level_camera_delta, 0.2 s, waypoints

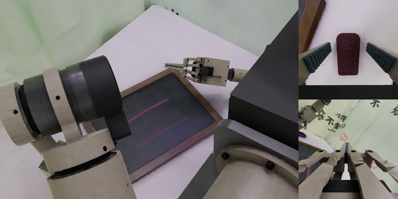R 64 678 591, -97 -22 -2, 13 -63 76, 0. L -192 829 267, 18 98 -10, -46 -1 -89, 75. Camera 861, 0 82 57, 100 0 0

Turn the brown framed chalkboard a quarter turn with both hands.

R500500500500500500500 L499486500500500500497
